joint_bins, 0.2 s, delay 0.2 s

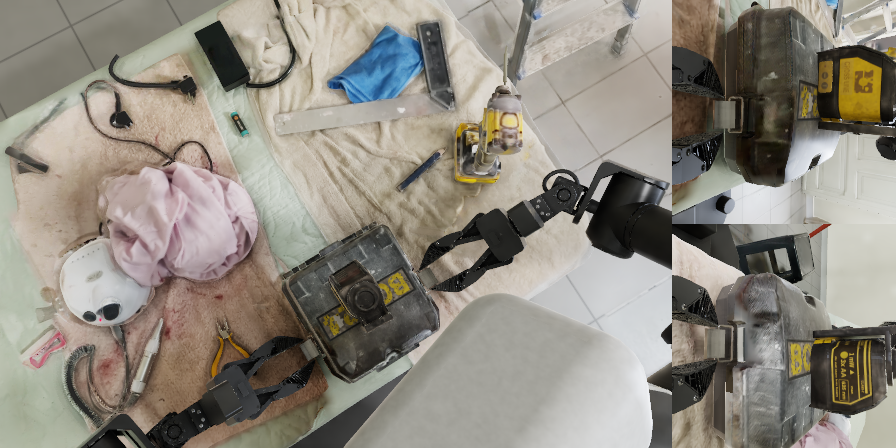R joints 5 -43 33 -65 -12 -42 58, 208 -162 27, 2 90 -44, 100 -1 1, 34. L joints 134 130 59 -74 33 -43 -13, 210 90 24, 0 -89 -46, -100 1 -1, 34. Camera 196 35 1076, 16 -10 -98, -52 -86 0

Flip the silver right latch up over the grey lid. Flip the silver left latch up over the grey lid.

133 121 127 110 133 143 120 0 120 121 125 110 125 146 132 0
